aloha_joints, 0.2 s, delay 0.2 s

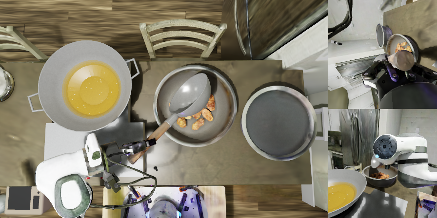R joints -37 -50 63 -140 -26 110 14, 407 38 315, 25 -89 -38, -4 39 -92, 31. Camera 454 -13 1011, 10 1 -99, -1 -100 -1
[-0.647, -0.872, 1.107, -2.435, -0.453, 1.927, 0.238, 0.35]

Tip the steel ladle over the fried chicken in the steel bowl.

[-0.487, -0.911, 0.918, -2.390, -0.300, 2.049, 0.287, 0.00]
